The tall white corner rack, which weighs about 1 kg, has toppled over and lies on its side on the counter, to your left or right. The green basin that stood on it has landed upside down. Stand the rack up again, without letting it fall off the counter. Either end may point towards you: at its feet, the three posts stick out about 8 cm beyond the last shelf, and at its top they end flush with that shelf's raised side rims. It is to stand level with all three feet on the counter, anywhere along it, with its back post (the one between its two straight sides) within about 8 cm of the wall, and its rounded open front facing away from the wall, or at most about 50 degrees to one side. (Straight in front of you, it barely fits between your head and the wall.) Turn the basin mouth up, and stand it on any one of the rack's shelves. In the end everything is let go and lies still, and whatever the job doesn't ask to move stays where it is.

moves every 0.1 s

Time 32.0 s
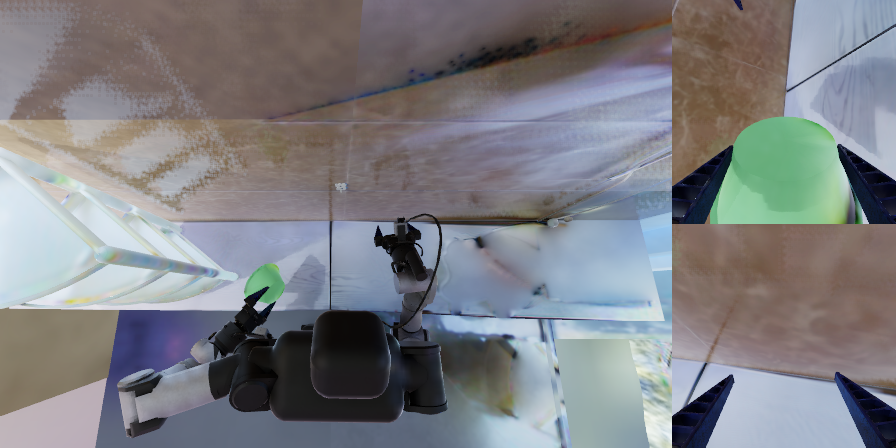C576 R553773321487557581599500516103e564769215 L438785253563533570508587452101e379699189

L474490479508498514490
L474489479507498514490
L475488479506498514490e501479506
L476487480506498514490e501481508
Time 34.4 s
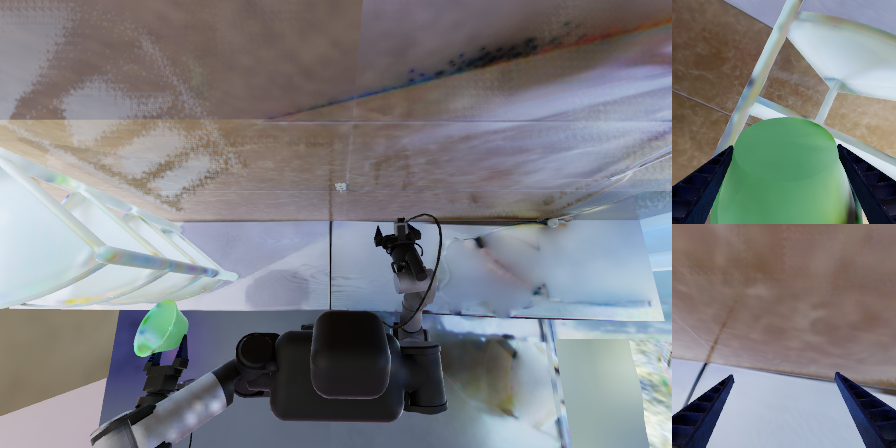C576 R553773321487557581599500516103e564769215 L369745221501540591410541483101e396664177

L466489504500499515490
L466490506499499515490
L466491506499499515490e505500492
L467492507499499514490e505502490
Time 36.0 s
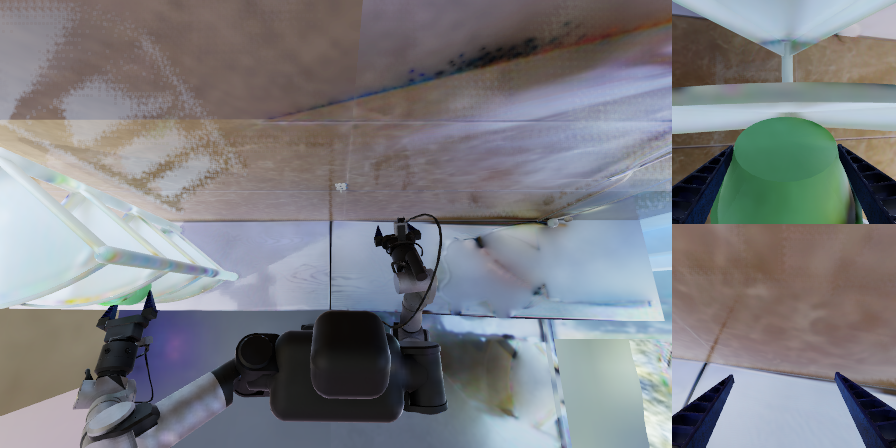C576 R553773321487557581599500516103e564769215 L335742255482547587402500480101e393665182

L496498518
L494501518499500500490
L496501521
L497501513
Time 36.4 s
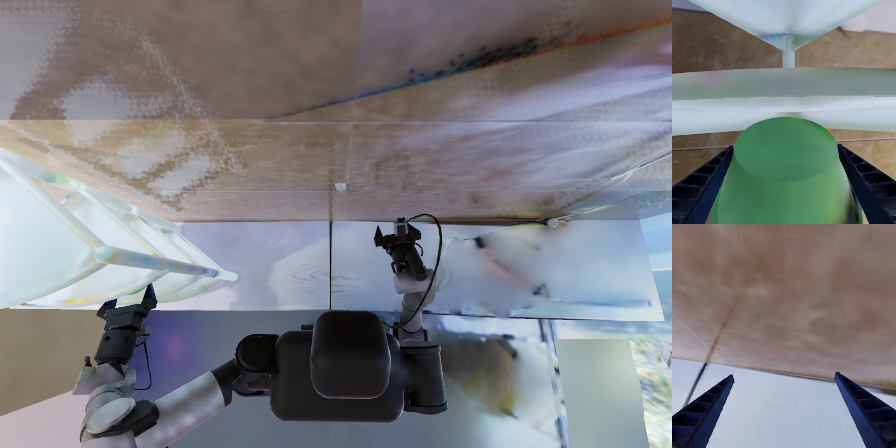C576 R553773321487557581599500516103e564769215 L334743262482547586402500480101e391667183

L497502509e498505497
L497502510e498506496
L497500509
L497501507
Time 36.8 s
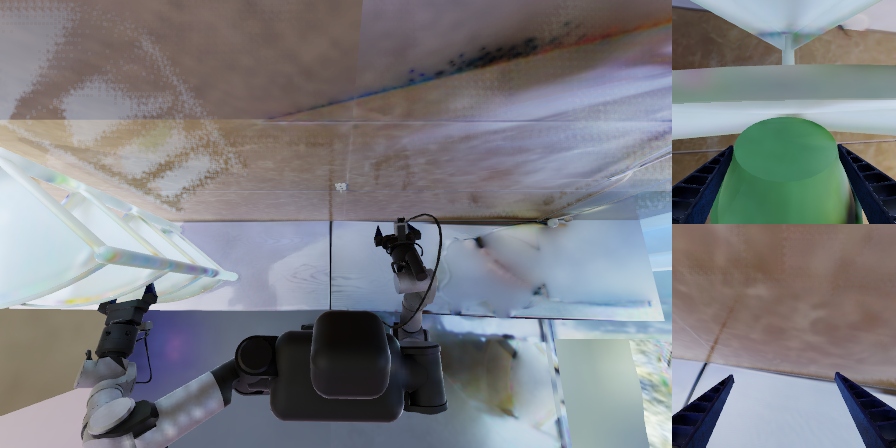C576 R553773321487557581599500516103e564769215 L333744266482547586402500480101e390668183

L498502508499500500490
L497502507
L497502507
L498501505
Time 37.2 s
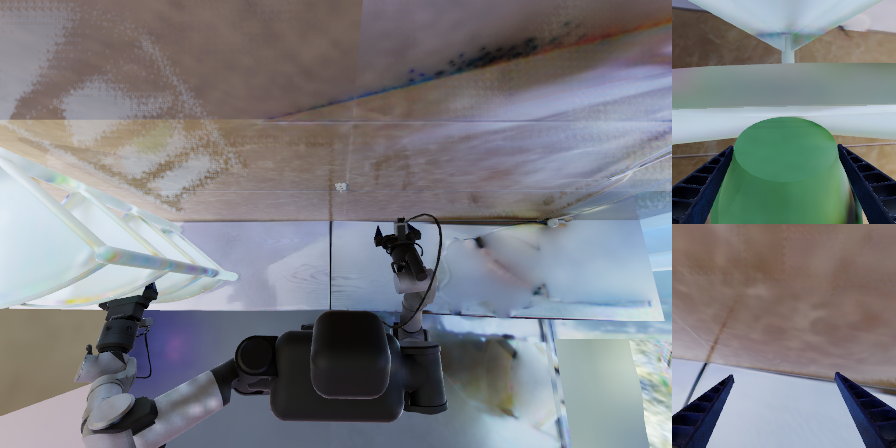C576 R553773321487557581599500516103e564769215 L333745268482548586402500480101e389669184

L499499503
hold
hold
hold
L499500501500500500514
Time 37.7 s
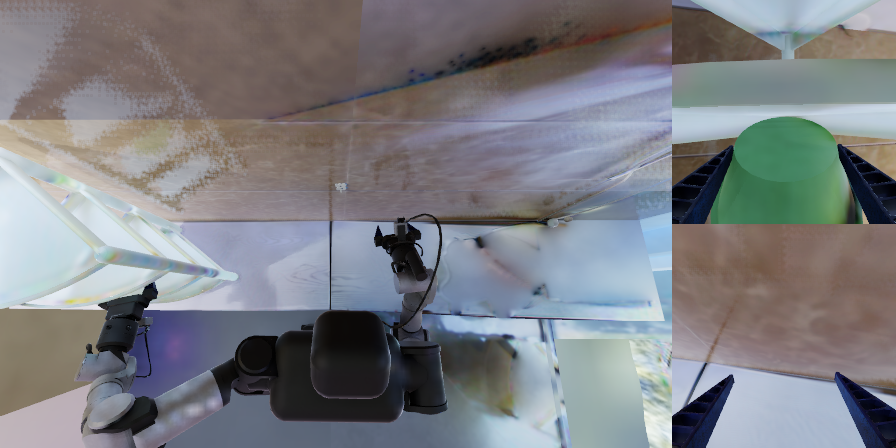C576 R553773321487557581599500516103e564769215 L332745269482548586402500480101e389669185

L500500500
hold
hold
hold
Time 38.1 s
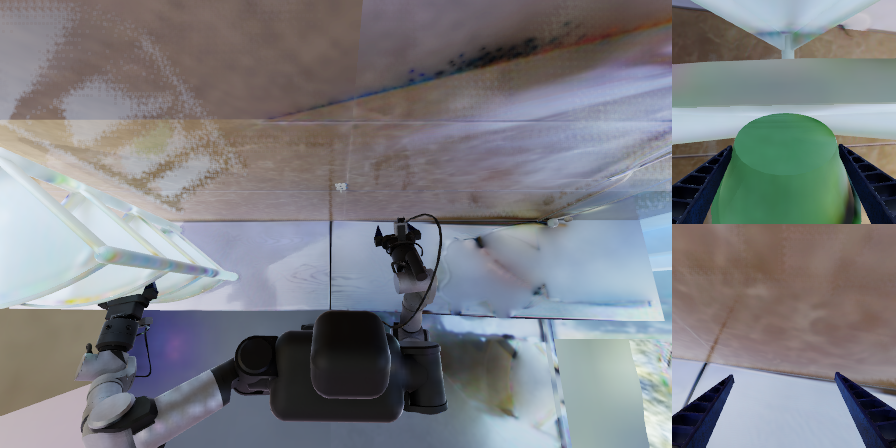C576 R553773321487557581599500516103e564769215 L332745269482548586402500480103e389669185

hold
L501499495
L502498490
L503499487
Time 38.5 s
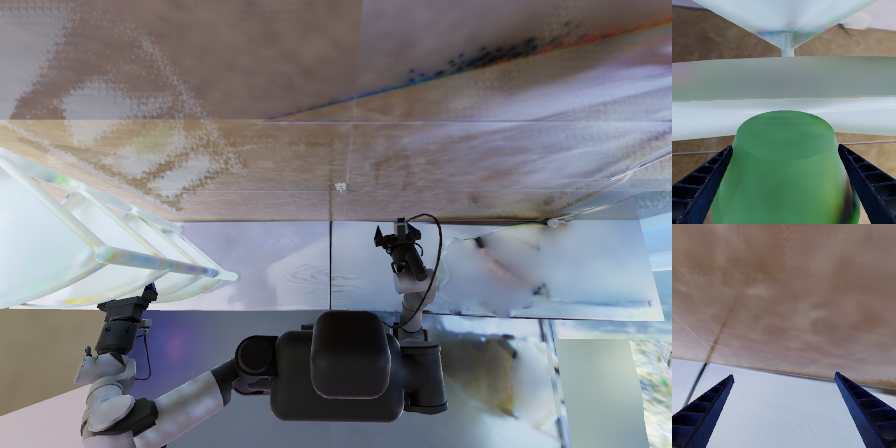C576 R553773321487557581599500516103e564769215 L333744267482548586402500480103e390669183

L503500486
L504501484
L504503481
L505504477
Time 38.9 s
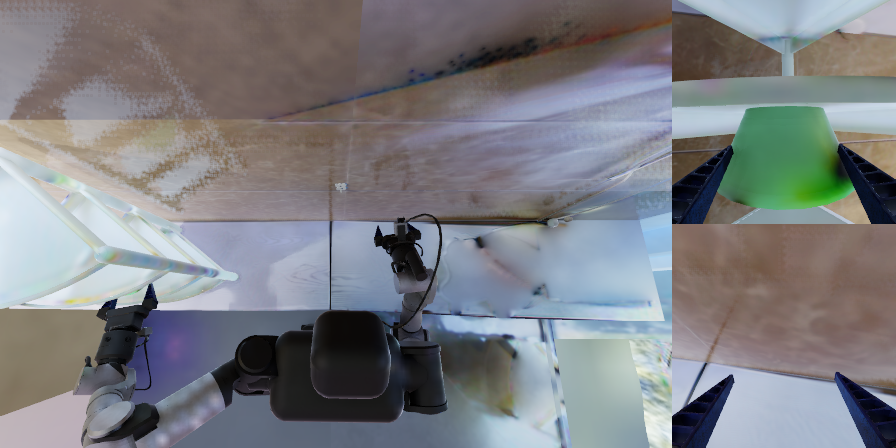C576 R553773321487557581599500516103e564769215 L334744260482548586402500480103e391668181

L506504474
L507502471
L508501469
L507501468
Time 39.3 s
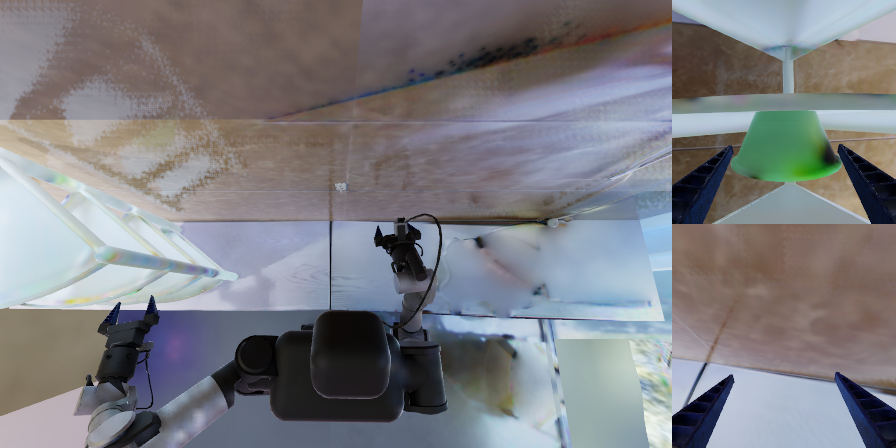C576 R553773321487557581599500516103e564769215 L337744248482548586402500480103e395667176

L507501468
L506500470
L504500474
L503501479
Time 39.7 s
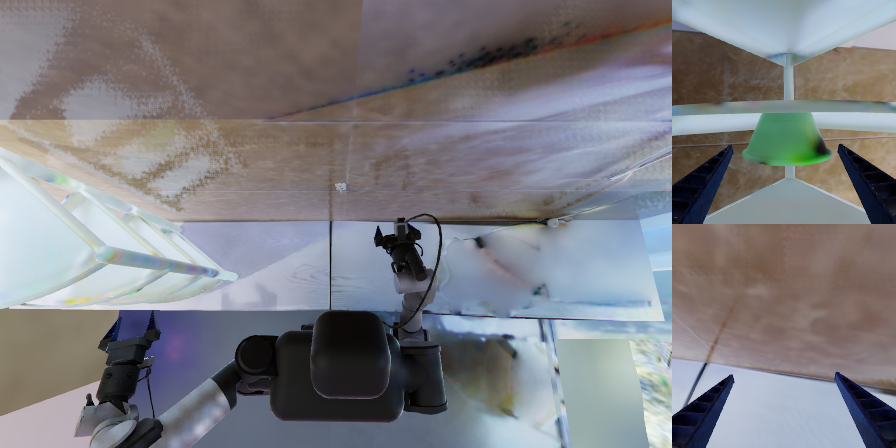C576 R553773321487557581599500516103e564769215 L339744237483548586402500480103e397666173

L501501488e505502492
L501500490e504502493
L501500490
L502501489
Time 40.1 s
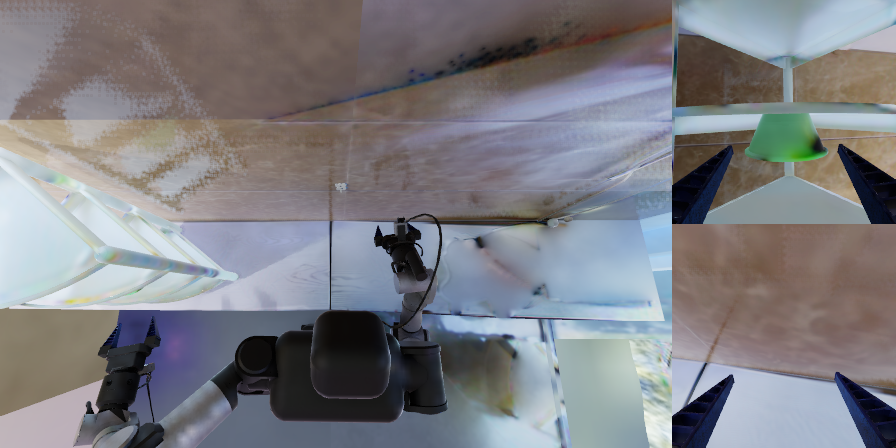C576 R553773321487557581599500516103e564769215 L340744233482548586402500480103e399666170

L502500491
L501500491
L501501491
L501501492
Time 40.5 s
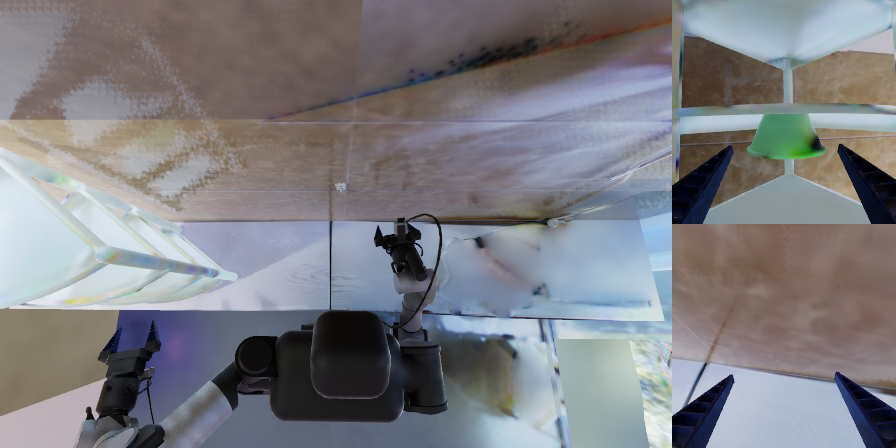C576 R553773321487557581599500516103e564769215 L341744230482548586402500480103e399667169

L501500493
L500500496
L500501498
hold
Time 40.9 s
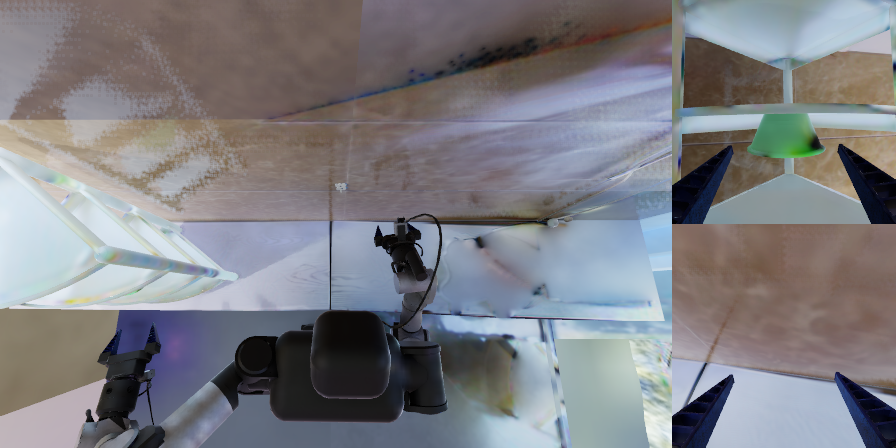C576 R553773321487557581599500516103e564769215 L341744229482548586402500480103e400667169

hold
hold
hold
hold
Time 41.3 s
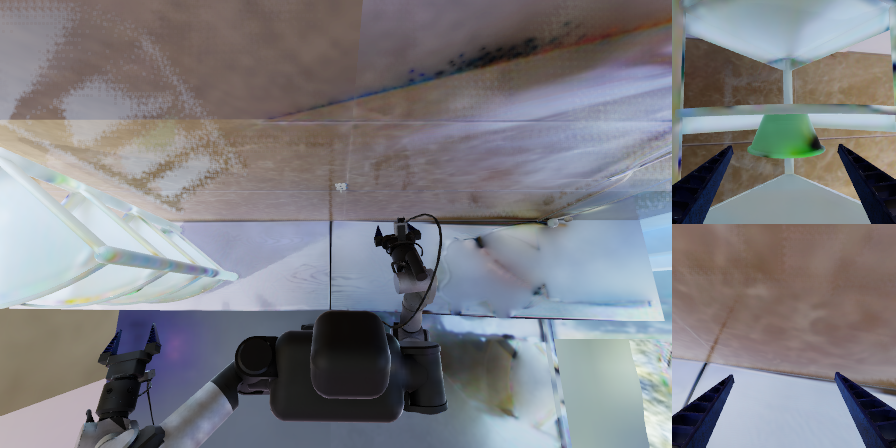C576 R553773321487557581599500516103e564769215 L341744229482548586402500480103e400667169

hold
hold
hold
hold
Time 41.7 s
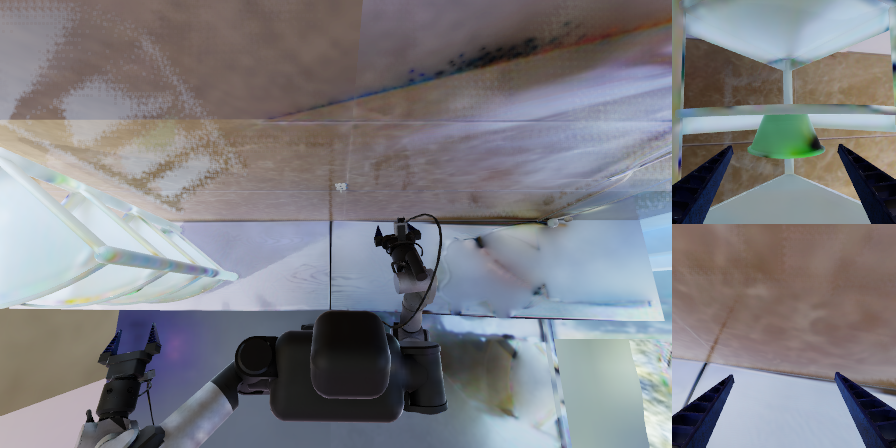C576 R553773321487557581599500516103e564769215 L341744229482548586402500480103e400667169

hold
hold
hold
hold
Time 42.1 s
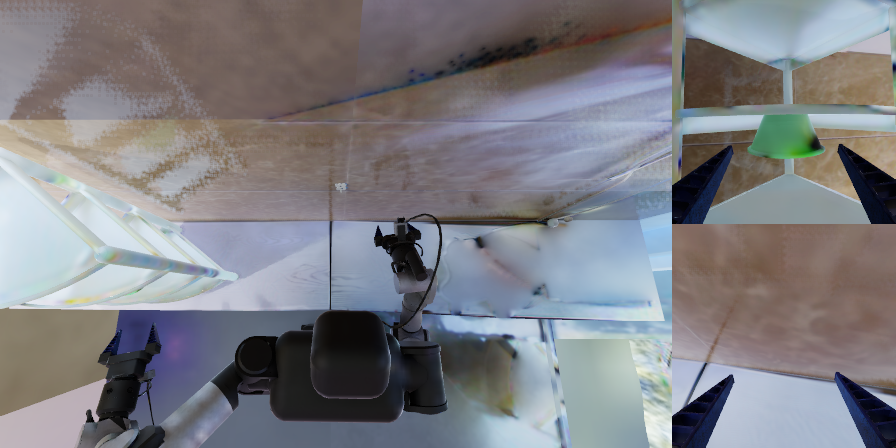C576 R553773321487557581599500516103e564769215 L341744229482548586402500480103e400667169

done
